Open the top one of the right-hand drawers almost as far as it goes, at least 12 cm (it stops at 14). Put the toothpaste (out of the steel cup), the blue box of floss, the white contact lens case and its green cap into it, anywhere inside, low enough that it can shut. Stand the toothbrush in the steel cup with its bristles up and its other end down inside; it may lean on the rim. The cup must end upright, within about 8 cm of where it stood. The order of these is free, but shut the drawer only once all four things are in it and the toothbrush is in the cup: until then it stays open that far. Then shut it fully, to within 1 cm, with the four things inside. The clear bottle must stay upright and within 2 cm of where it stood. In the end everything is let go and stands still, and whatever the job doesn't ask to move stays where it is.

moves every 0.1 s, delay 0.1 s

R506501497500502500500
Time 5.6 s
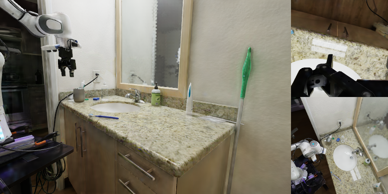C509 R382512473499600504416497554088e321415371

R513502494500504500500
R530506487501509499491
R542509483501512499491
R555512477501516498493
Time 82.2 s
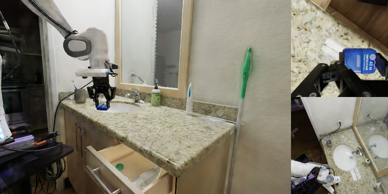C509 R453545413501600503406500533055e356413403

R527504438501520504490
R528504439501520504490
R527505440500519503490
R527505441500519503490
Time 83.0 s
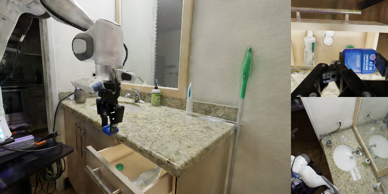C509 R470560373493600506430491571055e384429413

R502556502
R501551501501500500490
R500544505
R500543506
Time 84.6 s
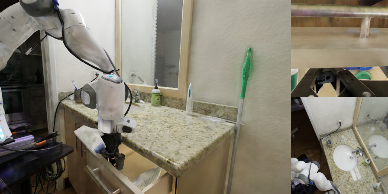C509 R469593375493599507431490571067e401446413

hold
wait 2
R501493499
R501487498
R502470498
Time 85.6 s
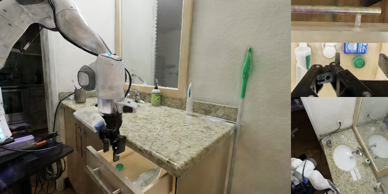C509 R470572372496600505430494571067e391434411

R483471475501500496482
R474488464502500494461
R471498460503500492471
R472511462505500491460
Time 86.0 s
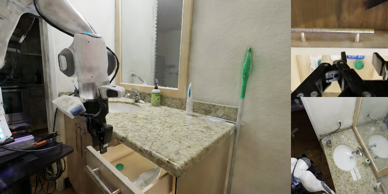C509 R460564358504600508430497572042e383426404

R478518468505500491464e501500471
R491530481505500492467
R498539489504500494478
R509544498504499495488
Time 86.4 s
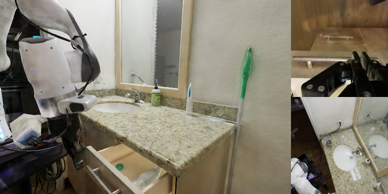C509 R453575349515598516430499572001e385428395

R515543502504499495500
R517527507503500496500
R515515507502501497500
R515503512501500497500
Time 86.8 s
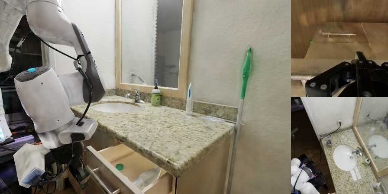C509 R458587351519596520430499572000e394436392

R515502513
R517502514502500498500
R521502518504500497500
R525501522505500495500
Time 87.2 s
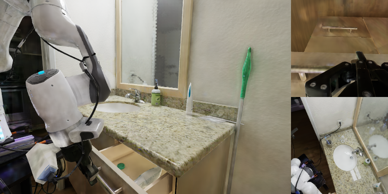C509 R464588356522595523430499571000e395437392

R524501522505500494500
R523501521505500494500
R523501521505500495500
R524502522505500495500
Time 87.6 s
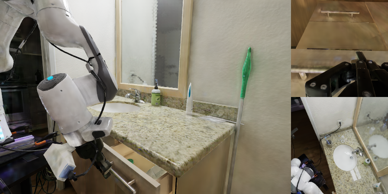C509 R472588364529592528430500572000e397439392

R524502522505500494500
R523502521505500494500
R522501519505500495500
R519500516503500497500
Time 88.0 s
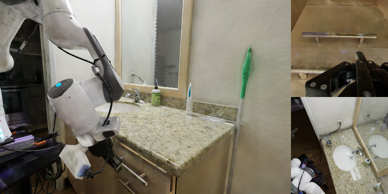C509 R480588372535587534430500572000e399441392

R516500514502500498500
R511500509
R508500506
R505500504
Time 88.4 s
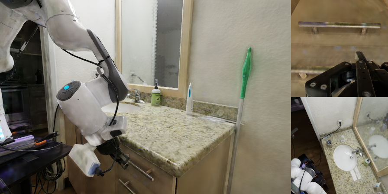C509 R484588376536586535430500571000e400443393

R504500502
R503500502
R503500502
R503500502
R503500502
R503500502
R502500501
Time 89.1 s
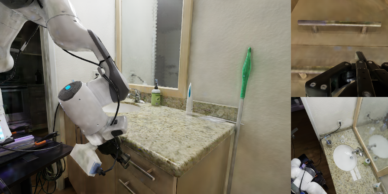C509 R485588377536586535430500572000e400443393

hold
R498494498500500500514
R495489495500500500512
R486473486498500502540
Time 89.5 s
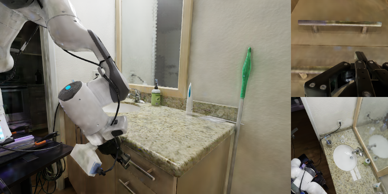C509 R484587376536586535430500572012e398441393

R479461480496499504536
R475459480496499505540
R475467483497500505540
R481482487497500505540
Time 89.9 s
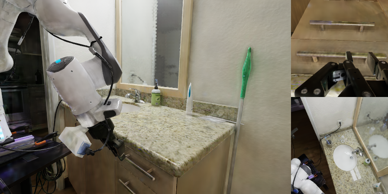C509 R477570367532590530430501572047e389431394

R487488491498500503540
R493496497499500502536
R494500498500500501526
R495502498500500501517
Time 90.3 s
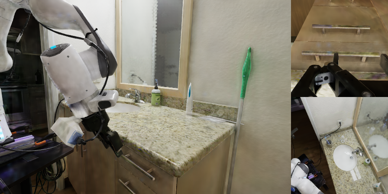C509 R475568366530591529430500572081e386428394

R496501499500500501507
R496501498
R496501498
R497501499
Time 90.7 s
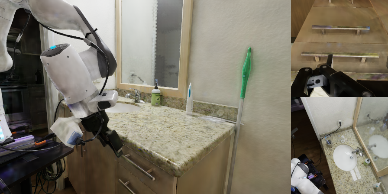C509 R475568366530591529430500572088e386428394

hold
hold
hold
hold
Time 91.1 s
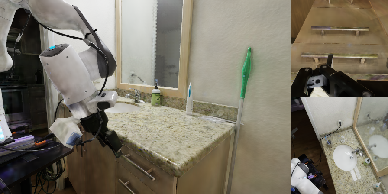C509 R474568366530591529430500572088e386428394

hold
hold
hold
hold
